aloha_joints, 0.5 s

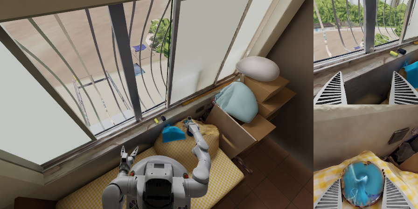R joints 4 -26 -64 -34 62 -32 -7, 756 -350 282, 60 -10 -79, 4 -99 15, 100. L joints 128 -4 -7 -163 -6 18 -5, 336 258 536, 92 1 -38, 1 -100 1, 119. Camera -104 -6 1675, 64 3 -77, 4 -100 -1
[2.233, -0.061, -0.131, -2.848, -0.098, 0.309, -0.085, 0.99, 0.069, -0.461, -1.120, -0.596, 1.080, -0.552, -0.120, 0.83]

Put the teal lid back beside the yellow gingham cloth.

[2.233, -0.061, -0.131, -2.848, -0.098, 0.309, -0.085, 0.99, 0.057, -0.465, -1.124, -0.612, 1.075, -0.537, -0.129, 1.00]
